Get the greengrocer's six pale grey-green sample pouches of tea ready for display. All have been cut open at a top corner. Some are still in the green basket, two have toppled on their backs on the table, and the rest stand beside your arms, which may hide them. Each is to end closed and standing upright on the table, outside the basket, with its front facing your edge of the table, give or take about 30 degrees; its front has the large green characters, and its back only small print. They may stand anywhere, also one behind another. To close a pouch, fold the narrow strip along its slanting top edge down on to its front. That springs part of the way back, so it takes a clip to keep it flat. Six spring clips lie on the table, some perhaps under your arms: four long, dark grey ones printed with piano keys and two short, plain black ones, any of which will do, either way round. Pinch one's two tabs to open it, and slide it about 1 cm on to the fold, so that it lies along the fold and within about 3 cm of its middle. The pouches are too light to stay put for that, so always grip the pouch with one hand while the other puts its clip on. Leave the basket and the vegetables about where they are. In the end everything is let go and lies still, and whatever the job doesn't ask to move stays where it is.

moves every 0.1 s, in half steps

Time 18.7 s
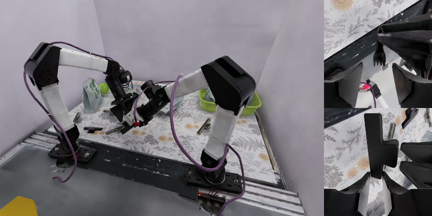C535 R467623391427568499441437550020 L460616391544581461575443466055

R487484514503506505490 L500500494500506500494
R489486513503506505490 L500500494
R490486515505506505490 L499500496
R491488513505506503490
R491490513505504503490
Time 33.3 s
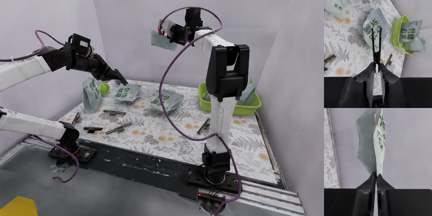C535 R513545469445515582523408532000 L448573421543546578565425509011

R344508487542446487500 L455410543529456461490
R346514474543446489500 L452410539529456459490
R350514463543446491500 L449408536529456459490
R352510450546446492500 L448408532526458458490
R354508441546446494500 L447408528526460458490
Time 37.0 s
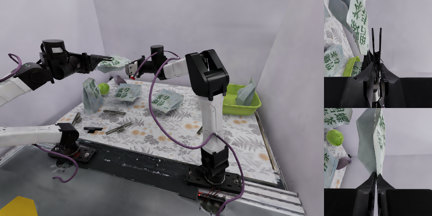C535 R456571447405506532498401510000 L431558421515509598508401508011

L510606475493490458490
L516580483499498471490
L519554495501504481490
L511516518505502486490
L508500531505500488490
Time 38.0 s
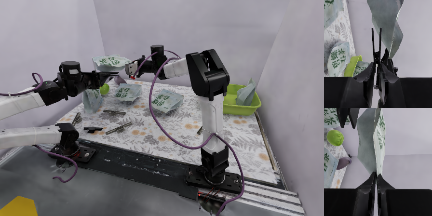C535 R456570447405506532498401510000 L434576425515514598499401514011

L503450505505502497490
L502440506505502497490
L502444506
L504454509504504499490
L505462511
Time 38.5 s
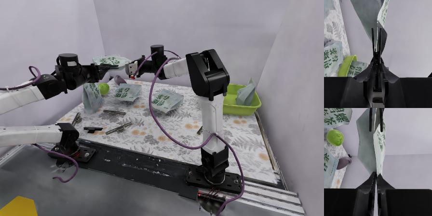C535 R456570447406506532498401511000 L434568427515511598497401512011

L504470515
L507472517504502499490
L505480517
L502484516504500499490
L495480505504498499490
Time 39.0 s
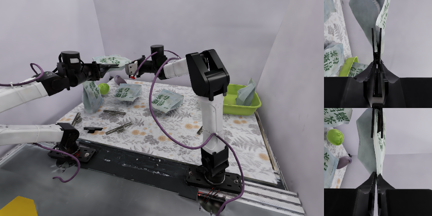C535 R456570448406506533498401511000 L434568430514514598498401514011

L492478492504496501490
L493476481506498498490
L493476473508498498490
L497482474507500496490
L498496478507500496490
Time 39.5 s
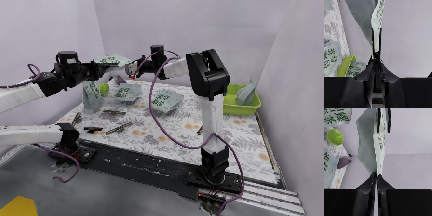C535 R456570448406506533498401511000 L434566427516511598497401511011

L498510492
L498522501501498502490
L499516504
L499504502
hold
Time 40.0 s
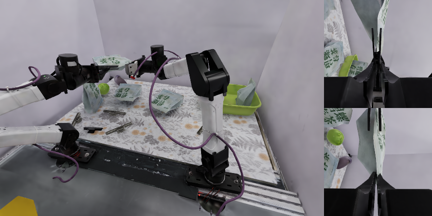C535 R456570447406506533498401511000 L434568427516512598498401512011

hold
R497500497 L497500503
R494500493500496500500 L495500503502496499490
R489500490 L493500504
R488498487500494500500 L491498504502494499490
R486498487 L489498505502494499490
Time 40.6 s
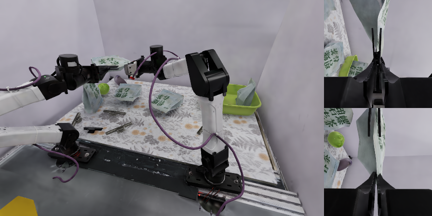C535 R455570446405506531497401511000 L434569427515511598498401512011

R486498487500494500500 L487498505502492499490
R489498490 L487498507502492499490
R492498492 L489498505502494499490
R494496493 L491498504
R497498497 L491500504
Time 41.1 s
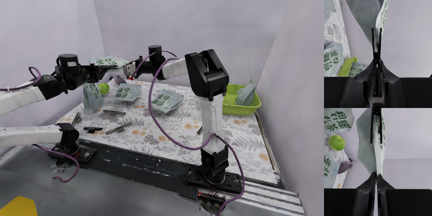C535 R453570444404506529497401511000 L433569427514511598497401512011

L493500504
L495500503
hold
hold
hold
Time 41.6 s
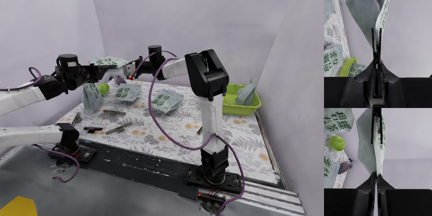C535 R453570444404506529497401511000 L433569428513511599497401511011

hold
hold
hold
L498500499501498502508
hold
L498500499500500500514
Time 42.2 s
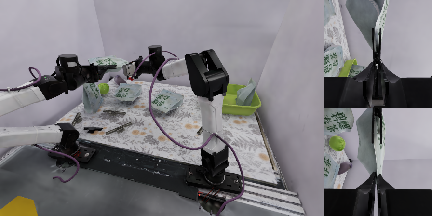C535 R453570444404506528497401511000 L432569428511510599497401511012

L501500498
hold
L504502499498502501492
R500496500 L504502499498502501493
R500496500 L504502499498502501495
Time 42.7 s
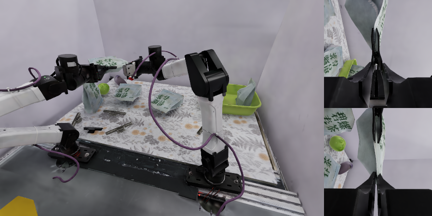C535 R453571444404506528497401511000 L432568428511510599497401511018

R500496500
R500496500
R500496500 L502502499498502501505
R500496500 L502500499498500501505
R500496500 L500502500498500501530
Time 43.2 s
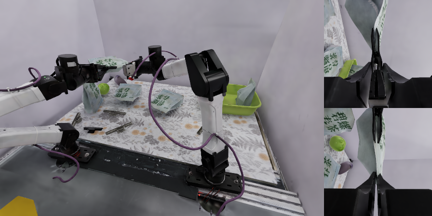C535 R453571444404506528497401511000 L432568428511510599497401511025

L498504501498498501526
L493506496499496502519
R500496500 L489506490497494503500
L480508480497488503500
L470506473497484503500
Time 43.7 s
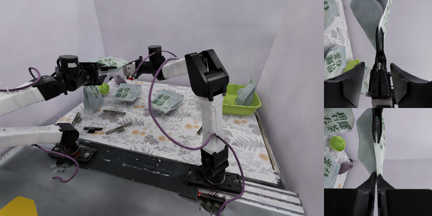C535 R453571444404506528497401511000 L432570426511512599499401513048

L477500452500492508500
L483496436502500514500
L510512437504526548500
L528530449507546581500
R522506505472512503500 L521550470511550605500
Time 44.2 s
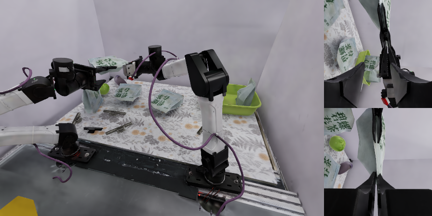C535 R453570444404506528497401511000 L434572416520513597515402510048

R542516510443524505500 L521560472513556612500
R583506503410542513500 L520558468517562611500
R617498496392558520500 L518556464519568611500
R640490484385568528500 L513550462524572607500
R657492475384576532500 L509548463527574604500
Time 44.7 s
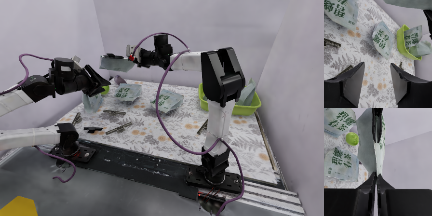C535 R467562440412512545514415551000 L437583412540527588575435486048

R657510461385578536500 L503548464531578603500
R652528450385580541500 L500546467533580601500
R647544439388580546500 L489544474535580600500
R645548431393584549500 L484542479534580599500
R644554425400586551500 L474546488532582599500
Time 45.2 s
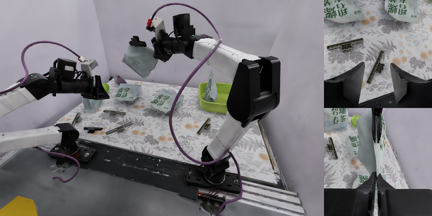C535 R494554427433523570559460570000 L435594408553543573583490445048

R640560420403590555500 L468548496530582600500
R635572423409594555500 L453554504522582600500
R631580424413596556500 L444558508516584601500
R629588431419600554500 L424564512501584599500
R625596434423604553500 L410568511490584596500
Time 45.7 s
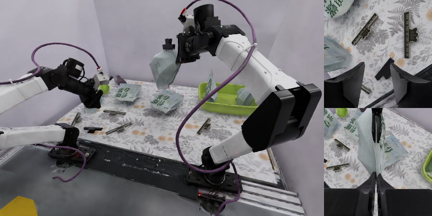C535 R518555409463538585593510536000 L423607411543572554546535418048

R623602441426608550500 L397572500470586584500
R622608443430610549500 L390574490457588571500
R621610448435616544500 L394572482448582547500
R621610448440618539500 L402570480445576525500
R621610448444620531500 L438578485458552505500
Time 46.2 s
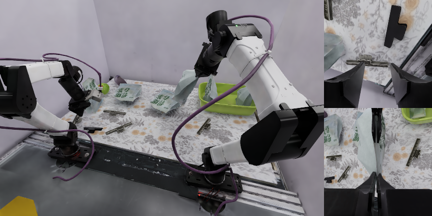C535 R539566397502560580587538470001 L400623412523596513502513401048

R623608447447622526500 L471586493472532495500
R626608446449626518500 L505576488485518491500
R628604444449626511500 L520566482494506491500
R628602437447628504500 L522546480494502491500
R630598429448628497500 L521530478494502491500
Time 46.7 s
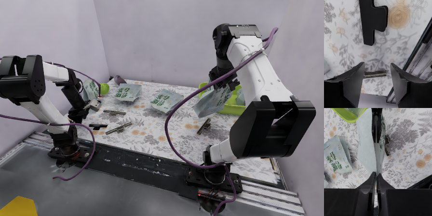C535 R559578388539577550540534415001 L397636410524597500493502400048

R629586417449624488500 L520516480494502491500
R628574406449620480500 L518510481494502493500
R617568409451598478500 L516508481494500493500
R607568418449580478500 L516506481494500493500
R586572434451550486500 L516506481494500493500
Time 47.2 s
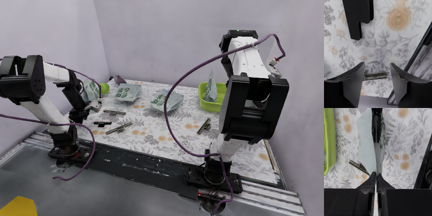C535 R576587379558581509488519403001 L398637410525597501492503400048

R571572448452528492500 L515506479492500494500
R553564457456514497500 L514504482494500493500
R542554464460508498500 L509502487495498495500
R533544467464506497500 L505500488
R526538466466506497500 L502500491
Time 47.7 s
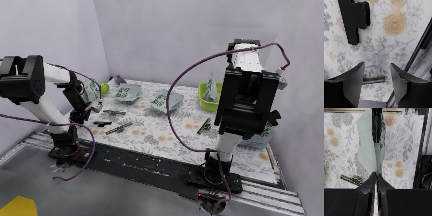C535 R584594375559581493476509403001 L399637409528596499491501400048

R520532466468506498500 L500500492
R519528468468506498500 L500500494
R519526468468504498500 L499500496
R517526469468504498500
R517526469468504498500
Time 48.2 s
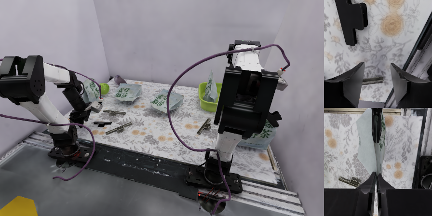C535 R585596374558581490475506403001 L400637408528596498492500400048

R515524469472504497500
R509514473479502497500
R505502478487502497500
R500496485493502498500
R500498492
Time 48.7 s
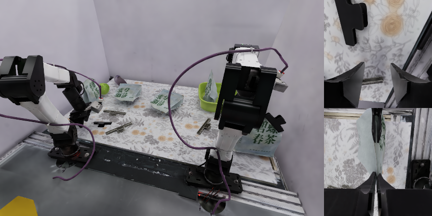C535 R587598371560578481474496403001 L400637408528596498492500400048

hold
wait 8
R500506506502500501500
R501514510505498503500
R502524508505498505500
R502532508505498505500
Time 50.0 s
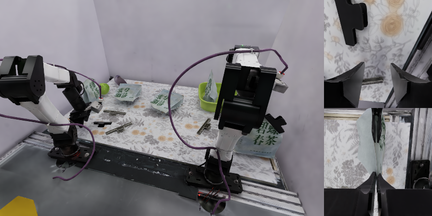C535 R587600370559578479473495404001 L400637408528596498492500400048

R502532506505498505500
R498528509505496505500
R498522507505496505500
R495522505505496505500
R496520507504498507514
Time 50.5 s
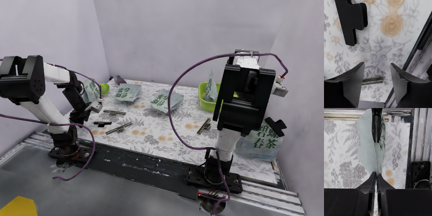C535 R588602369559578479473495404001 L400637408528596498492500400048

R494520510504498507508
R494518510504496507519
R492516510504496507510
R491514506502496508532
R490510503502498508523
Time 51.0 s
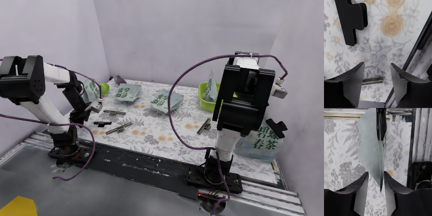C535 R588604369559578480473495404034 L400637408528596498492500400048

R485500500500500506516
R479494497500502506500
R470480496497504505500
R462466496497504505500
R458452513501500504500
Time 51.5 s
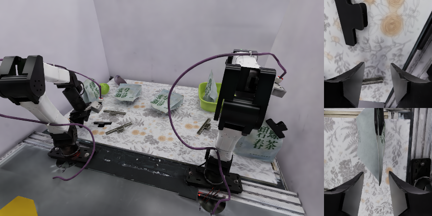C535 R586603369558579479472495404043 L400637408528596498492500400048

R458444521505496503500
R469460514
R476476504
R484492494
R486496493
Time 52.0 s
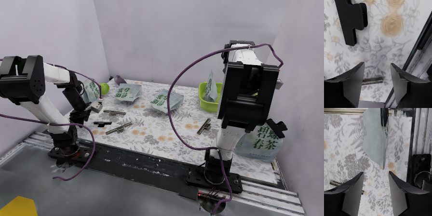C535 R583596372559579481473497404043 L400637408528596498492500400048

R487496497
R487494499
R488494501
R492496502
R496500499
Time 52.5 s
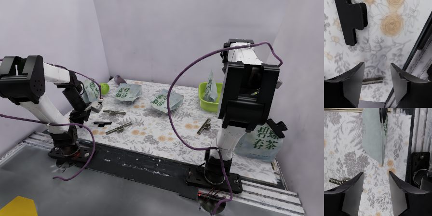C535 R581595372558580481473497404043 L400637408528596498492500400048

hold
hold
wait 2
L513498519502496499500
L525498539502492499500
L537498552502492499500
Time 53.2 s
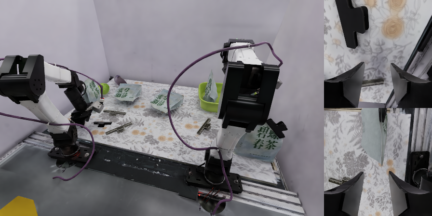C535 R581596372557580481473496404043 L401638408528596497492499400048

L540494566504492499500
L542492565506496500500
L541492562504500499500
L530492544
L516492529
